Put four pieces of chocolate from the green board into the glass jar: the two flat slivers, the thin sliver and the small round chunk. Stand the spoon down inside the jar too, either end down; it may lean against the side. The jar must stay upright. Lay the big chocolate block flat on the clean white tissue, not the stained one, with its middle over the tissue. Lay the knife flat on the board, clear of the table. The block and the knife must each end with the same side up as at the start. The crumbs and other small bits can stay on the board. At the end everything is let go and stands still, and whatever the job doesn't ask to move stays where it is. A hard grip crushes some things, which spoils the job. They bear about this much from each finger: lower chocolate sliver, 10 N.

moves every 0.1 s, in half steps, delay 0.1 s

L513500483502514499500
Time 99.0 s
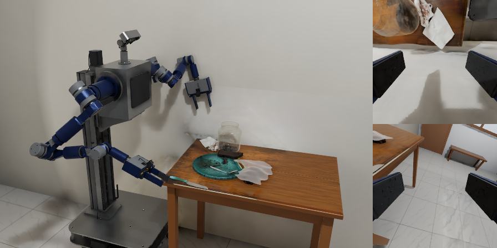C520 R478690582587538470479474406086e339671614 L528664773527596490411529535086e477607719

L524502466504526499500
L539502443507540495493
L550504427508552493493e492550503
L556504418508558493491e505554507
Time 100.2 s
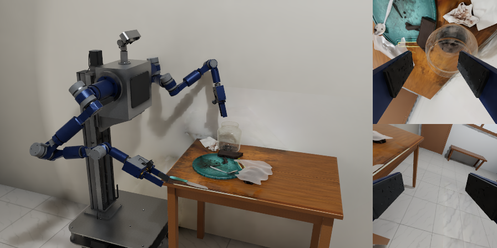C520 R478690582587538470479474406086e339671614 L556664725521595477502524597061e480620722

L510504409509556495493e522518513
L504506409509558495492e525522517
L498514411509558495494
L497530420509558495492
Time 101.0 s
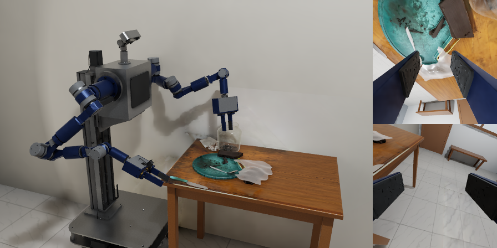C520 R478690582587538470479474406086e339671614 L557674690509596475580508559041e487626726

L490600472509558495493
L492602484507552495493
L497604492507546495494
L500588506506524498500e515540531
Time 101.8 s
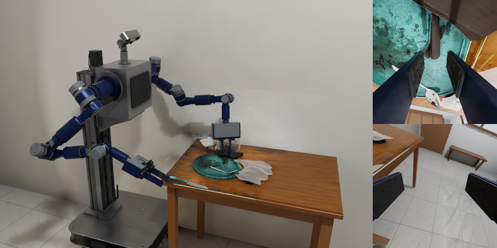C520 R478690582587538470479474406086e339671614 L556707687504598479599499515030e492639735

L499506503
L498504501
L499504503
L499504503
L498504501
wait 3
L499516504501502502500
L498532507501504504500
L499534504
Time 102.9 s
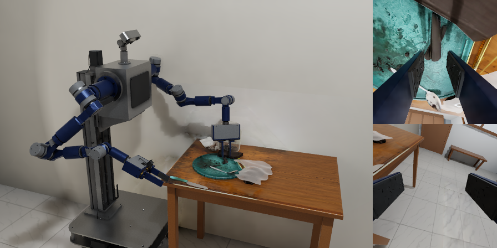C520 R478690582587538470479474406086e339671614 L556710687502598479599500514030e492640736

L501530502
L500522500
L500516500
L500510500
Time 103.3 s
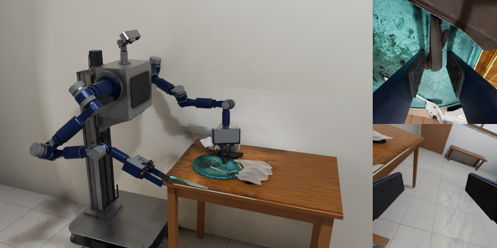C520 R478690582587538470479474406086e339671614 L556716687502598480599501513030e494641738

L500508500
L500506500
Le503508508
Le503506508
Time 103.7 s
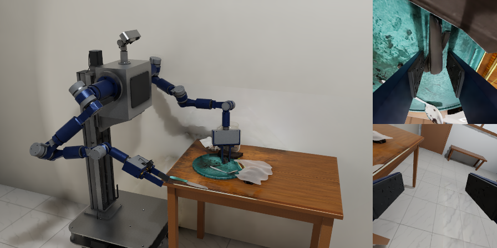C520 R478690582587538470479474406086e339671614 L556718687502598480599501513030e494641739

hold
hold
hold
L501488502
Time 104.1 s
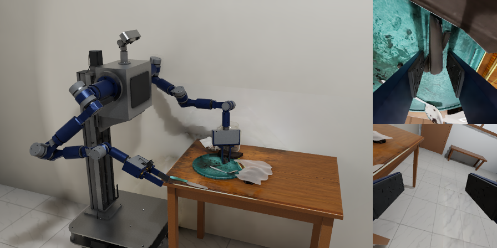C520 R478690582587538470479474406086e339671614 L556718687502598479599501513030e495642739

L500478500
L500490500
L500504500
L500510500
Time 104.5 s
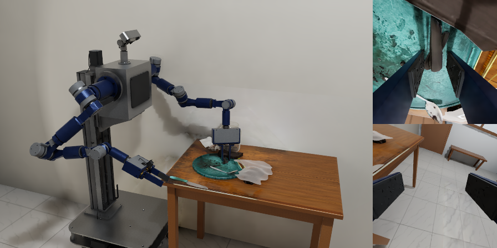C520 R478690582587538470479474406086e339671614 L556716687502598480599501513030e494641739

L500510500
L500506500
hold
hold
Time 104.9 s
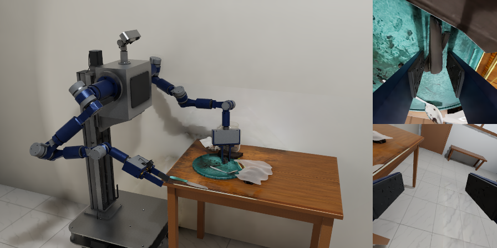C520 R478690582587538470479474406086e339671614 L556717687502598480599501513030e495642739

hold
L501484496
L502470495
L501490497
L499514498
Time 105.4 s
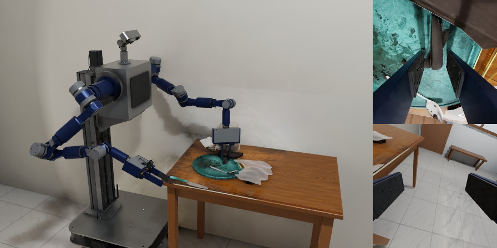C520 R478690582587538470479474406086e339671614 L556714687502598480599501513030e495641739

L500518500
L500514500
L500506500
hold
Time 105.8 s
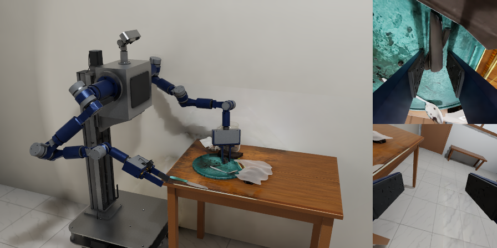C520 R478690582587538470479474406086e339671614 L556717686502598480599501513030e495641739

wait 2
L500500500500500500495
L500500500500500500495
L500500500500500500495
L500500500500500500495
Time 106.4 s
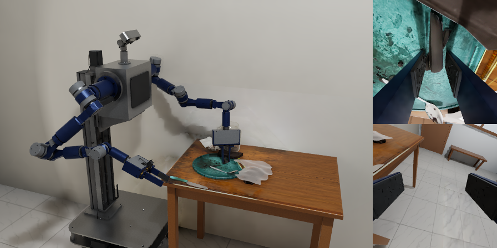C520 R478690582587538470479474406086e339671614 L556717686502598480599501513026e495641739

L500500500500500500495
L500500500500500500495
L500500500500500500495
L500500500500500500495
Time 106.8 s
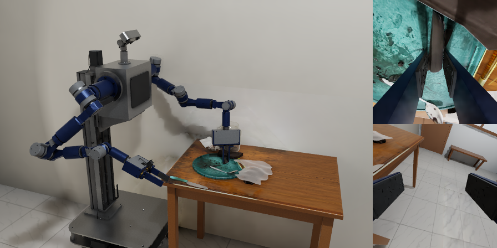C520 R478690582587538470479474406086e339671614 L556717686502598480599501513020e495641739

L500500500500500500495
L500500500500500500495
hold
L500500500500500500509
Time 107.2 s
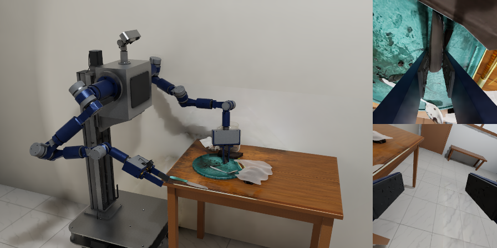C520 R478690582587538470479474406086e339671614 L556717686502598480599501513018e495641739

hold
hold
hold
L501472496
L500444494
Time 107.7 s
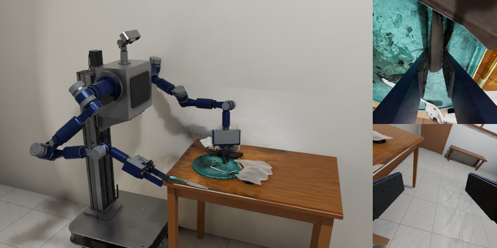C520 R478690582587538470479474406086e339671614 L556716686501598480599501513018e495641739

L501418502502504499500
L502402512504506499500
L508390527506508498500
L510384539510510499500
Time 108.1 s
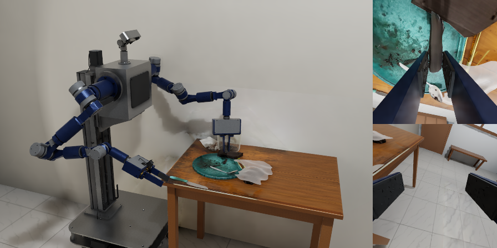C520 R478690582587538470479474406086e339671614 L556699688501598482600501510018e496635736

L512386551511512500500
L515392560510512499500
L521416582512512498500
L524438604513512500500
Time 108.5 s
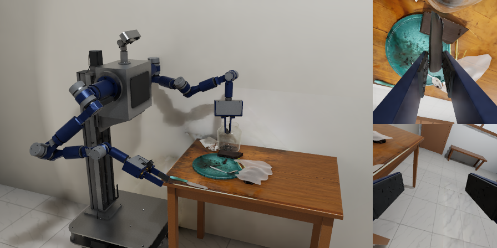C520 R478690582587538470479474406086e339671614 L558675700500600490600500500018e501626737

L528472613511510500500
L528494613510510499500
L519504589508508499500
L512504564504504501500
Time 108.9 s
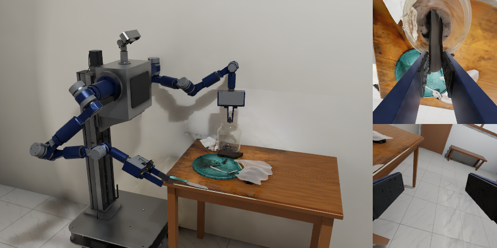C520 R478690582587538470479474406086e339671614 L564669724501600498600499492018e506626742

L507502531e503502503
L503502508e496496495
hold
hold
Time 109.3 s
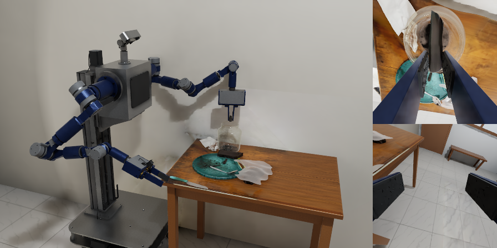C520 R478690582587538470479474406086e339671614 L565670730500600499600499491018e507628744

hold
L497526499
L497552497
L495584498
L497604499
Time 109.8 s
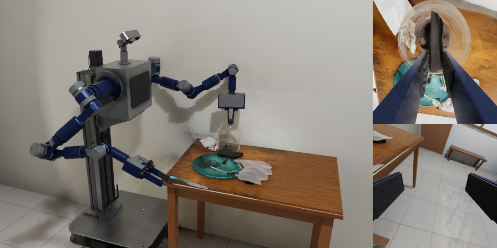C520 R478690582587538470479474406086e339671614 L565678730501600500600499491018e505632744

L498598501
L498580501
L498552501
L500532500
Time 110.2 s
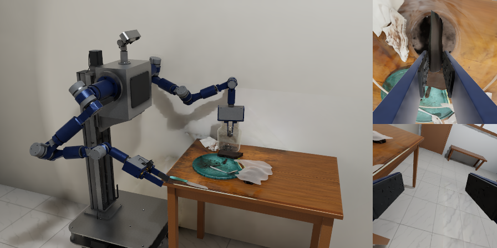C520 R478690582587538470479474406086e339671614 L565696729501600500600499490018e501640744

L500516500500500500514
L500504500500500500510
hold
hold
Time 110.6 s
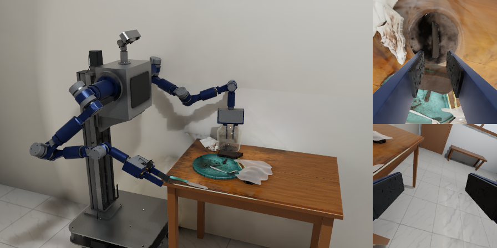C520 R478690582587538470479474406086e339671614 L566699729501600500600499490029e500642745

hold
hold
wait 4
L500470500
L501442502
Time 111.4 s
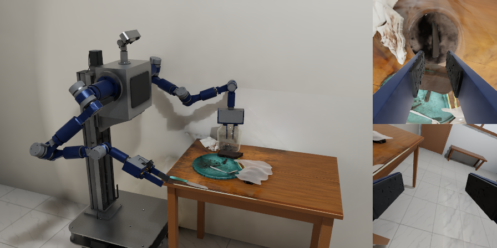C520 R478690582587538470479474406086e339671614 L565698729500600500600500490029e500641745

L500408500
L499382498498502501500
L500376487488506502500
L496378478480508503500
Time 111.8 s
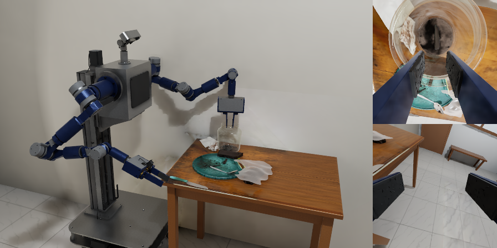C520 R478690582587538470479474406086e339671614 L564678729499600498599500489029e504632743

L485420435480510503500
L475462394480510503500
L470500379480510505500
L470522381480510503500
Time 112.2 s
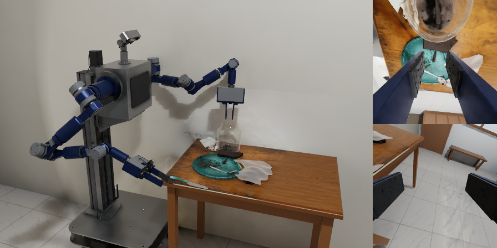C520 R478690582587538470479474406086e339671614 L561664713496598482598501483029e506623741

L475560401480510503500e469524477
L479590418479510506500
L484610442480508505500
L488618460482508504500
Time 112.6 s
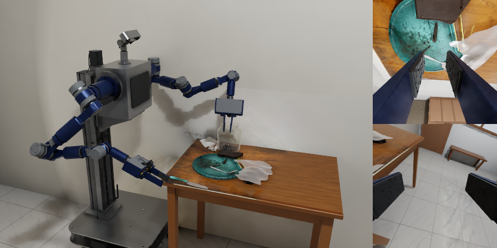C520 R478690582587538470479474406086e339671614 L557678692492594468597500476029e500628737

L489622468484508504500
L490620472486506503500
L493596481492502503500
L494574489e510532533
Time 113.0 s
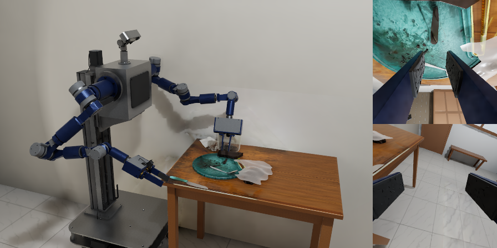C520 R478690582587538470479474406086e339671614 L554703685488590458596499471029e498639741

L498542494e509522526
L498524501
L497510499
hold
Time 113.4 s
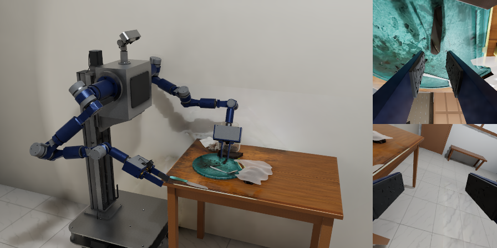C520 R478690582587538470479474406086e339671614 L554711684488590458596499471029e499643745

hold
hold
L499514496
L498530494503502501500
L499526496e520498520
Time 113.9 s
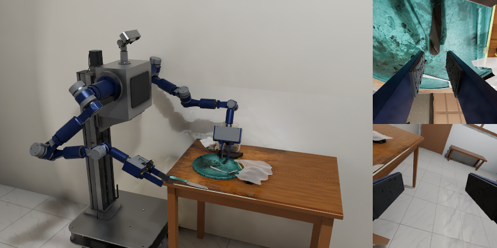C520 R478690582587538470479474406086e339671614 L553714683487590458595499470029e500644745

L502518499
L502514499
L500510500
L499504498
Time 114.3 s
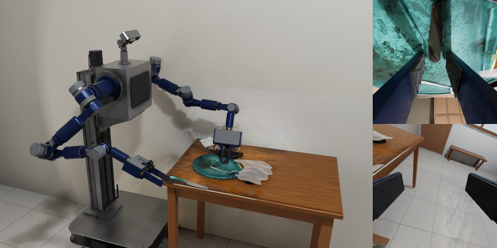C520 R478690582587538470479474406086e339671614 L554717682487590458595500470029e502644748

L500502500
hold
hold
hold
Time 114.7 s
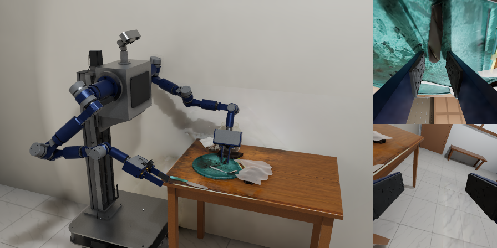C520 R478690582587538470479474406086e339671614 L554717682487590458595500470028e502644748

L500502500500500500495
L500502500500500500495
L498502501501500502495
L498502501501500502495
L499500503500500500495
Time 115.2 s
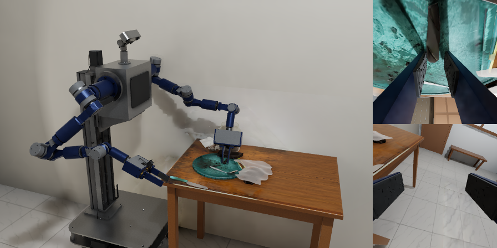C520 R478690582587538470479474406086e339671614 L555717682487590458595499470023e503643749

L499502503500500500495
L498502501500500500495
L498500501500500500495
L496502501501500502495
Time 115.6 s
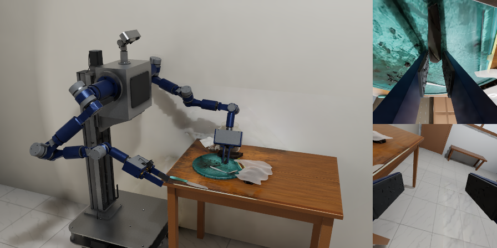C520 R478690582587538470479474406086e339671614 L555717682488590457596499470017e503644749

hold
hold
hold
hold
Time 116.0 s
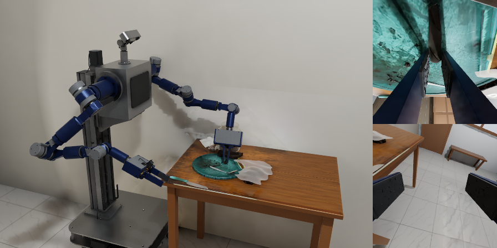C520 R478690582587538470479474406086e339671614 L555717682487590457596499470016e503643748

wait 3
L499472503
L499442504
L503414514507484502500
L509394526515468501500
L508384535520460501500
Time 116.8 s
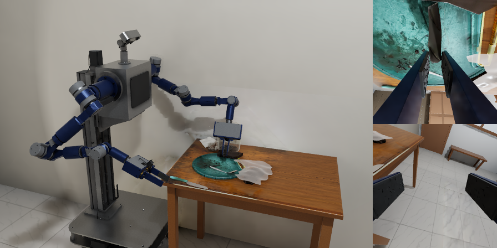C520 R478690582587538470479474406086e339671614 L554704686489591461598503479016e500641743

L509380543520454503500
L516386556522450503500
L519394565523448505500
L530420585525448504500
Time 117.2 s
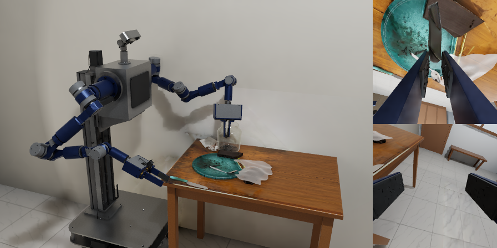C520 R478690582587538470479474406086e339671614 L556680696497597475598507516016e498633737

L538444601524446502500e523460505
L539474609522448503500e524476513
L540494613521452505500
L534500594517464505500
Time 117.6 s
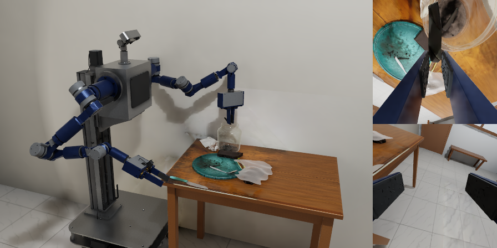C520 R478690582587538470479474406086e339671614 L564670718501600492584503555016e503625739

L525500565511476502500
L511500530506488500500
L503500508
hold
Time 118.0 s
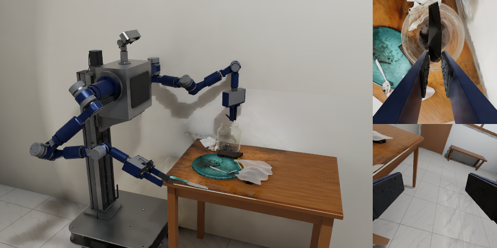C520 R478690582587538470479474406086e339671614 L569670730501600500574499568016e508624743

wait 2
L499524498
L498550494
L497582497
L500604500
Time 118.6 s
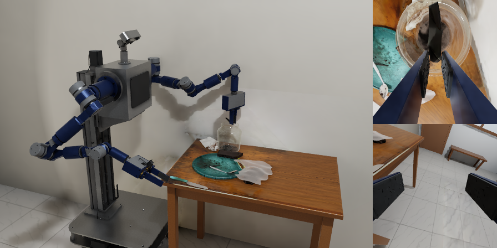C520 R478690582587538470479474406086e339671614 L569678730501600500574499567016e506628743

L498594501
L496576501
L498552501
L500534500
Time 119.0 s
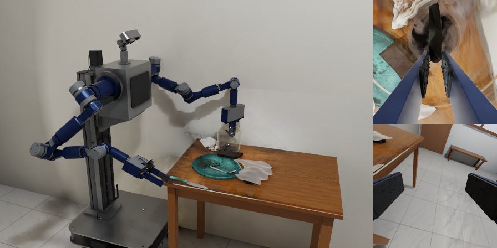C520 R478690582587538470479474406086e339671614 L569696730501600500574499567016e503637744

L500514500500500500510
L500502500500500500510
hold
hold
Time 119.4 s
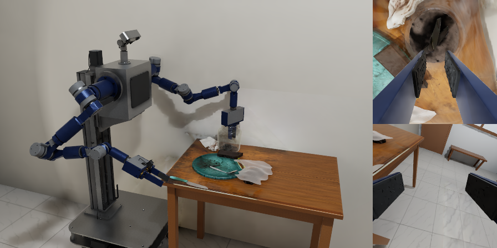C520 R478690582587538470479474406086e339671614 L569699730501600500574499567025e502638744

hold
hold
hold
hold
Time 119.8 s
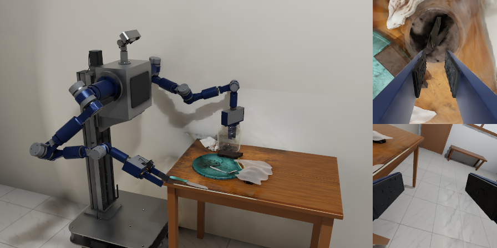C520 R478690582587538470479474406086e339671614 L569699730501600500574499567025e502638744

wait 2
L500472500
L498442501
L500406500499496498500
L502382499497492499500
L497376486496478495500
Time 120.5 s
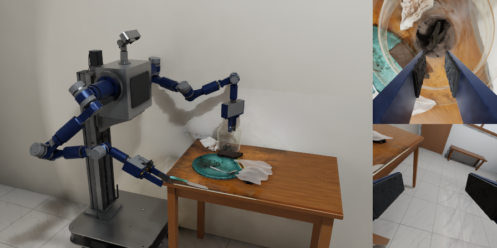C520 R478690582587538470479474406086e339671614 L568684729500600500573500568025e503632742

L489374476495464491500
L468422435495462491500
L449466399497460491500
L439492388497464491500
